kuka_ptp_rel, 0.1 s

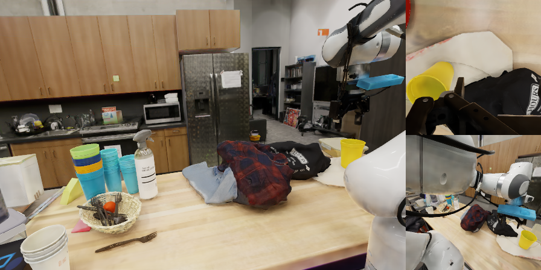R joints -3 -34 -28 -140 -18 111 -21, 330 -238 232, 2 -6 -100, 0 100 -6, 86. Camera -210 433 418, 94 -23 -25, -25 -96 -7

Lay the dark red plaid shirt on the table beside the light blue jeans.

PTP_REL {A1 1.28, A2 -0.07, A3 2.19, A4 0.12, A5 1.45, A6 -0.49, A7 2.40}
GRIP(88.6)
